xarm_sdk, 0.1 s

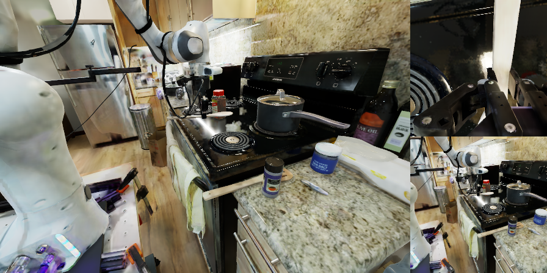R 484 239 121, -1 -2 -100, 26 96 -2, 20. Camera 197 -389 356, 37 81 -45, 89 -44 -7
arm.set_servo_cartesian([484.2, 238.9, 121.1, -179.0, -0.1, 164.8])
arm.set_gripper_position(194)

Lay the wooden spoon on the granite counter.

arm.set_servo_cartesian([472.1, 192.9, 130.6, -179.5, 0.0, 166.3])
arm.set_gripper_position(0)
